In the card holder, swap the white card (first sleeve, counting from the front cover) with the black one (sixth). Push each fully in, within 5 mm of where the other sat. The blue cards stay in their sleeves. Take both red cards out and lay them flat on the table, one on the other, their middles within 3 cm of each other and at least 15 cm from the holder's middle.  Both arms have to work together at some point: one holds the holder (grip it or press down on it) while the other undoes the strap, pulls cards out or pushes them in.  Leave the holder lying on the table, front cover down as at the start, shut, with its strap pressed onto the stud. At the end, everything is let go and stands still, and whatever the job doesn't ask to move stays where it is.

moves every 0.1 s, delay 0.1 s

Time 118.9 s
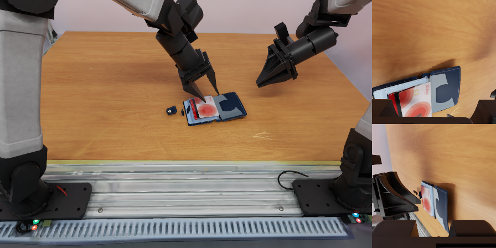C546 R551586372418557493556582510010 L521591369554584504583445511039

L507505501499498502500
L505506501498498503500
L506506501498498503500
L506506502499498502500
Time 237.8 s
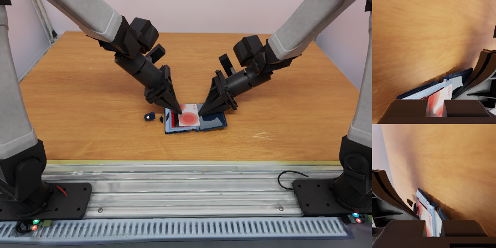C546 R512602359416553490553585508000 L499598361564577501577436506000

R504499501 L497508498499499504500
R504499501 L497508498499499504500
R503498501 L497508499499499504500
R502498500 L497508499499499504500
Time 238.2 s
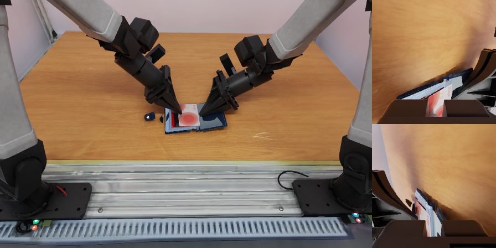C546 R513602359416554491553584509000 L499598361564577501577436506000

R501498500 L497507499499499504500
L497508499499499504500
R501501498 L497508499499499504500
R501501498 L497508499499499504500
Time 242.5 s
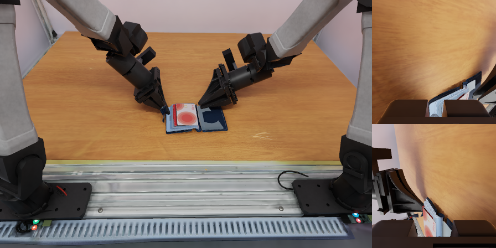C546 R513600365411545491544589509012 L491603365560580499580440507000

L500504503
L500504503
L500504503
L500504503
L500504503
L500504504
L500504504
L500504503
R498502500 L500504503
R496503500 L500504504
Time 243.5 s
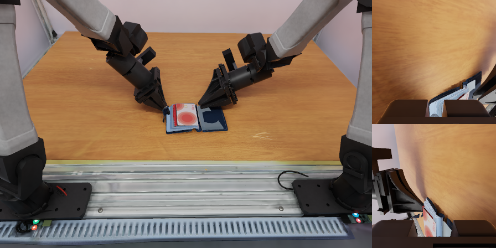C546 R513600365411545491544589509012 L491603365560580499580440507000

R496504499 L500504503
R496505499 L500504503
R494505498 L500504503
R493505497 L500504504
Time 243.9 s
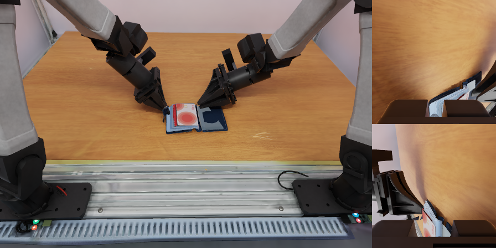C546 R512601366411544492543590510012 L491603365560580499580440507000

R493504497 L500504503
R493504497 L500504503
R493505498 L500504503
R493505498 L500504503
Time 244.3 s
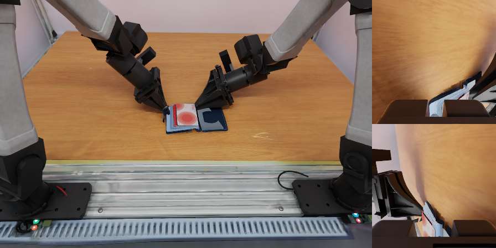C546 R510602366411544492543590510012 L491603365560580499580440507000

R495504498 L500504504
R496502498 L500504504
R497501499 L500504503
R498501499 L500504503
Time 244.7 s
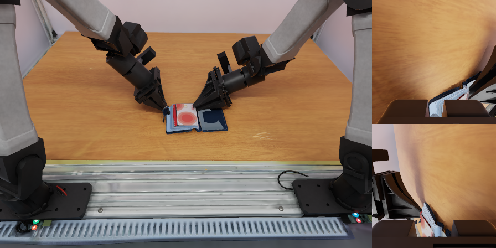C546 R509602366411544492544589509012 L491603365560580499580440507000

R498501499 L500504504
R498501499 L500504504
R498501499 L500504503
L500504503
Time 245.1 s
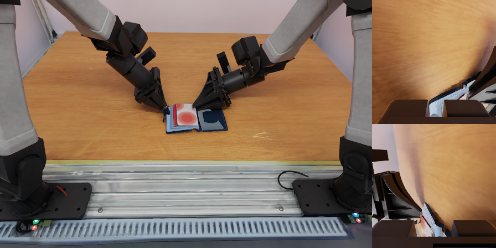C546 R509603366411545492544589509012 L491603365560580499580440507000

L500504503
L500504504
L500504504
L500504503
L500504503
L500504504
L500504503
R499500499 L500504503
R498500500 L500504503
R497500500 L500504503
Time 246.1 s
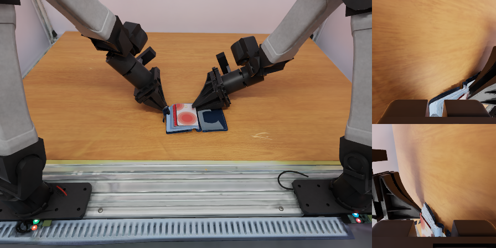C546 R508603365411545492544589509012 L491603365560580499580440507000

R497500500 L500504504
R498500500 L500504504
L500504503
L500504504
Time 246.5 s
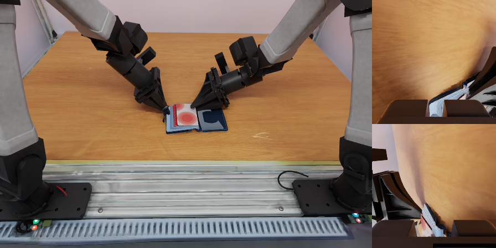C546 R507603365411545492544589509012 L491603365560580499580440507000

L500504503
L500504503
L500504503
L500504503
L500504504
L500504503
L500504503
L500504504
L500504503
L500504503
L500504504
L500504503
R503498500 L500504503
R507496500 L500504503
R510494500 L500504503
R511492500 L500504503
R509491508 L500504503
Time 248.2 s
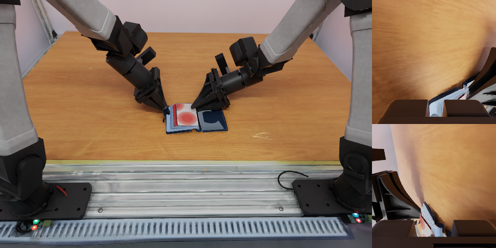C546 R508603365411545491545589506012 L491603365560580499580440507000

R506491515504499501500 L500505503
R503491515505499502500 L500504503
R502493516504499502500 L500504503
R502496512 L500505503
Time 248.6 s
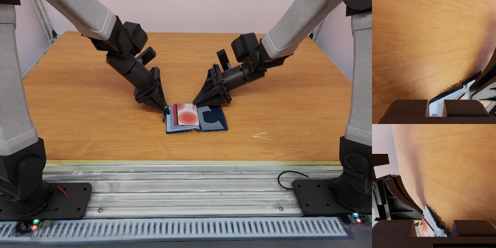C546 R509601368412546491545589507012 L491603365560580499580440507000

R502497513 L500504503
R503497509 L500504503
R503497505 L500504503
R504497502 L500504503
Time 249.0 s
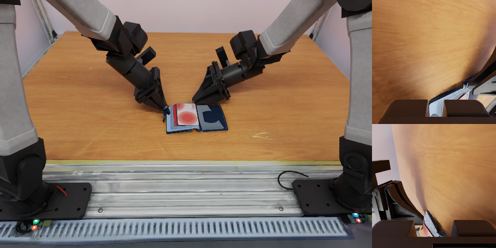C546 R509601372412546492545589508012 L491603365560580499580440507000

R501498501 L500504503
R499498501 L500504503
R498499500 L500504503
R496499500 L500504503
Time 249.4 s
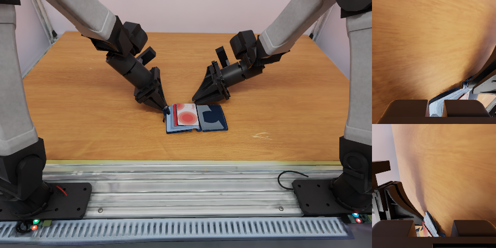C546 R509602372412546492545589508012 L491603365560580499580440507000

R496499500 L500504503
R494499500 L500504503
R495499499 L500504503
R496499499 L500504503
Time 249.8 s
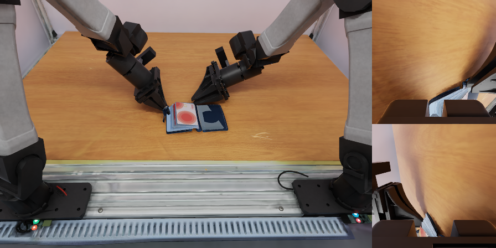C546 R508602372411545492545589508012 L491603365560580499580440507000

R497499499 L500504503
R497499499 L500504503
R497499499 L500504503
R497499499 L500504503
R497499499 L500504503
R497499499 L500504503
R498499499 L500504503
R498499499 L500504503
R498499499 L500504503
R498499499 L500504503
R498499499 L500504503
R498499499 L500504503
L500504503
L500504503
L500504503
L500504503
L500504503
R500499499 L500504503
R501499499 L500504503
R502499499 L500504503
R504499500 L500504503
R503499500 L500501502
R503499500 L500498500
R503499500 L500498500
R503499500 L500498500
R503499500 L500491501
R503499500 L500484500
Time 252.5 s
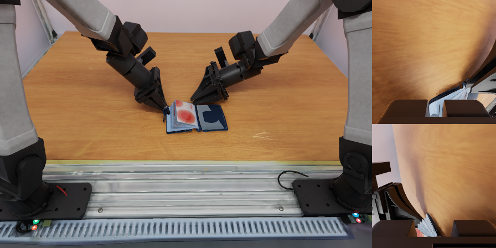C546 R507602372411545492545589508012 L491603365560580499580440507000

R503499500 L500477501
R504500499 L502471503503500501500
R504501500 L510466506505500500500
R504501500 L517461507507501499500
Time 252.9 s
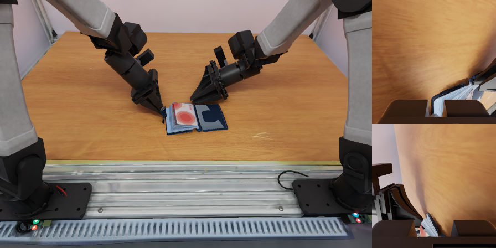C546 R507601372411544491544590509012 L488603362555584496583446511000

R504501501 L522458507508501499500
R503501500 L524456507507500499500
R502501499 L528462507506498497500
R502501499 L532468507506498495500
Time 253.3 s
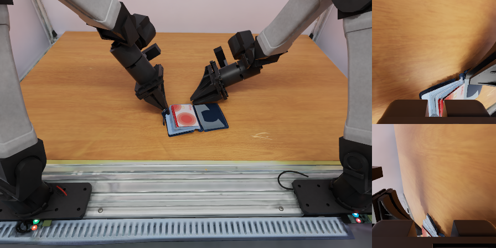C546 R507601372411544491544589509012 L492599360550587495587451508000

R502501499 L534473505505498494500
R502501499 L537474506505498494500
R502501499 L529475507504498494500
R502501499 L527477507503497494500
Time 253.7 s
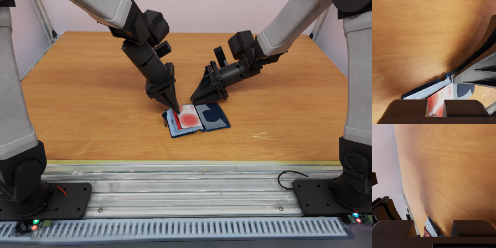C546 R507601372411544491544589509012 L499597359549587497587451506000

L524481507502497495500
L526482506502498495500
L523482506502498495500
L518484507502498495500
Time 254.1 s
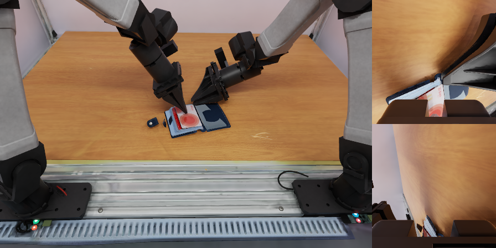C546 R508602371411545491544589508012 L503596359549587498587451507000

L515487508502498495500
L514488508502499495500
L514489506502499495500
L514490505502499495500
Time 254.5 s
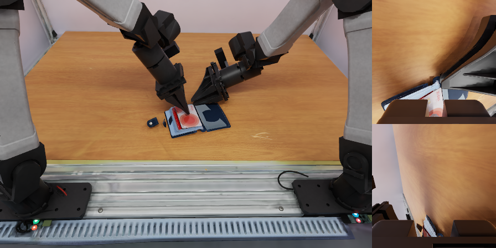C546 R508602371411545491544589508012 L504598360549587499587451507000

L513490504502499495500
L511490502500499496500
L509490501500500496500
L508489501500500496500
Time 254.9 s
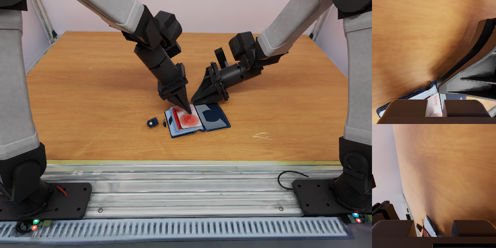C546 R508602371411545491544589508012 L506598361550586501586450507000

L509488501500500496500
L509488501500500496500
L509488501500500496500
L508488501500500496500
L508488501500500496500
L507489502501500496500
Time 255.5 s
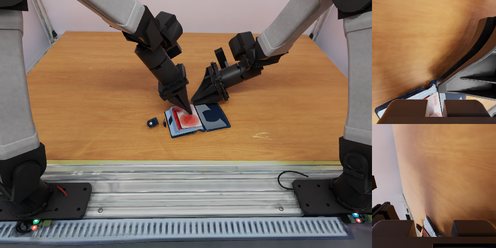C546 R508602371411545491544589508012 L506598360551586500586449507000

L505490503501500497500
L503492502
L502494502
L500496501
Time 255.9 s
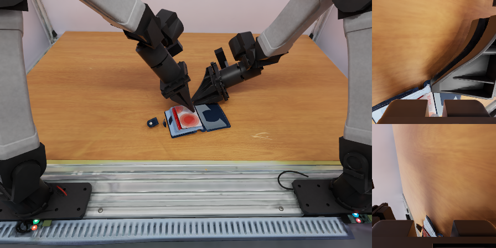C546 R508602371411545491544589508012 L508597361553585500585447508000

L500496501
L500496501
L500497501
L500497501
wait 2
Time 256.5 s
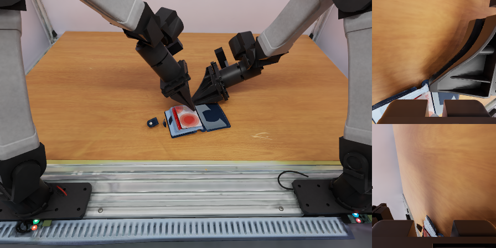C546 R508602372411545491544589508012 L508596361553585501584447507000

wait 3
R502498501 L500501503500495500500
R505496501 L501501507500489500500
R507495501 L502501509500485501500
R508495500 L499505507499483502500
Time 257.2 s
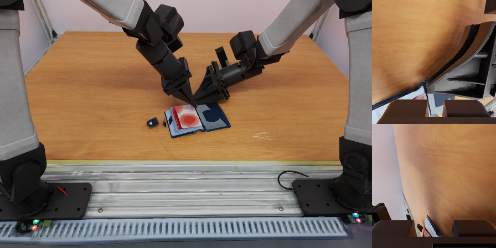C546 R509601372411545492544589508012 L509594363555583505583445510000

R505498498501495501500 L496511501497487503500
R502500496501492502500 L494514497496491504500
R499500498502489504495 L493514495497495504500
R496500503503487505495 L494512495498497503500
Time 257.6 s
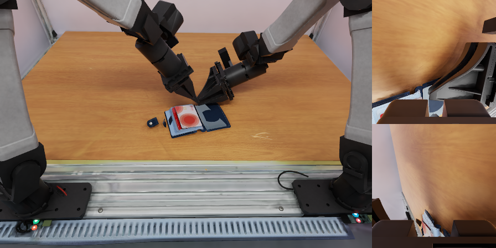C546 R511600370412546488546589507010 L510593366555583511581444520000

R496504503503486505493 L494512495498498503500
R496510500502486505500 L495511495499499503500
R495512499502490505500 L496509496
R492511500503493504500 L497506497
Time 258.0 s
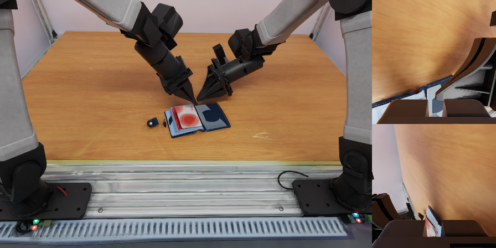C546 R511599371413544479542590512000 L509594365553584511581446522000

R491510499501496503500 L498504499
R489510500500497502500 L499502500
R490510499498497502500
R492510497496497501500
